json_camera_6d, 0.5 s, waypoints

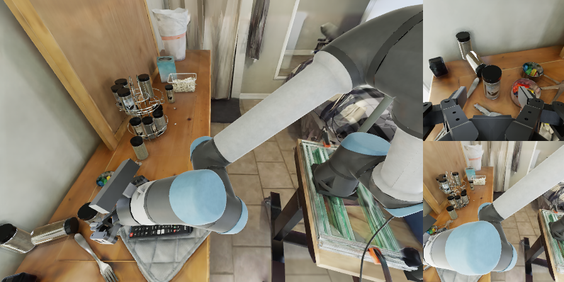R -240 158 399, -80 28 53, 22 -68 70, 72. Camera 532, 1 -72 -70
{"arm": {"position": [-0.240, 0.158, 0.399], "rotation": [-0.551, -0.680, -0.484, 0.223, -0.679, 0.699], "gripper": 0.072}}

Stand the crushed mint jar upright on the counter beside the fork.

{"arm": {"position": [-0.238, 0.158, 0.396], "rotation": [-0.550, -0.681, -0.484, 0.225, -0.678, 0.700], "gripper": 0.072}}
